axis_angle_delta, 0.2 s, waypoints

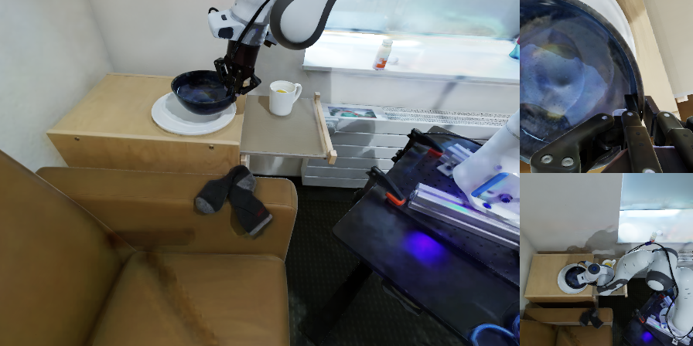R 602 230 108, 23 9 -97, -91 -34 -25, 9. Camera 101 633 468, 47 -51 -72, -69 -72 6

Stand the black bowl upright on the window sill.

position: -2.3 -3.9 6.9; rotation: 0.02 -0.22 -0.98 3.4; gripper: 0.0
